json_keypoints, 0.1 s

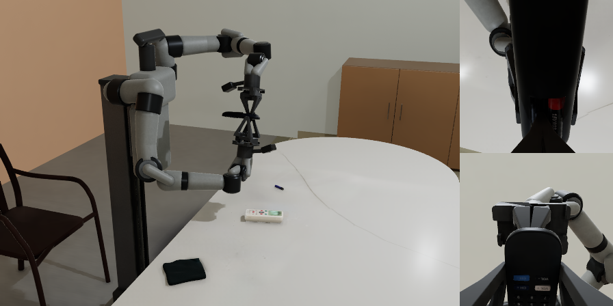R 396 -30 326, 4 26 96, 11 96 -26, 42. L 397 -29 347, 3 -28 -96, 10 95 -28, 0. Camera 918 -1652 822, -32 88 -34, 94 34 0
{"right": {"points": [391.9, -61.7, 209.8, 392.7, -60.1, 333.7, 399.7, -0.7, 317.4]}, "left": {"points": [393.6, 5.1, 461.6, 398.1, -19.3, 343.8, 396.1, -38.4, 349.4]}}

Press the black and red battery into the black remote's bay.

{"right": {"points": [393.4, -63.6, 209.6, 394.4, -55.9, 331.8, 400.2, -9.8, 319.4]}, "left": {"points": [395.9, 7.1, 455.3, 400.0, -15.8, 337.1, 398.2, -35.0, 342.5]}}
